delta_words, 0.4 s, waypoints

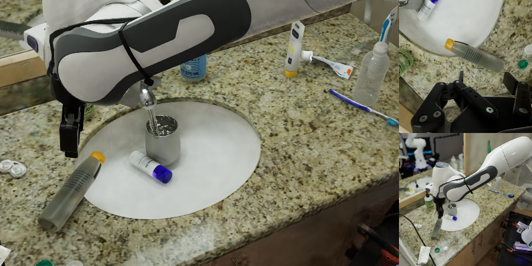R -222 605 592, -19 98 2, 4 2 -100, 72. Camera 771, 0 71 71, 100 0 0

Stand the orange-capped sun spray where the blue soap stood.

R left 4 down 14 away 22 tipaway 2 ccw 23 tipleft 8 close 1
